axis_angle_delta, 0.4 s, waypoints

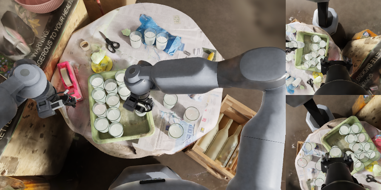R 415 1 133, 1 0 -100, 50 86 0, 69. L 404 314 211, 0 0 -100, -25 97 0, 77. Camera 130 19 1038, 35 -3 -94, -10 -100 0

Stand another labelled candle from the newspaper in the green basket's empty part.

right position: -0.2 0.0 -4.8; rotation: -0.38 0.93 0.03 0.3; gripper: 5.2
left position: 0.0 0.0 0.0; gripper: 7.7
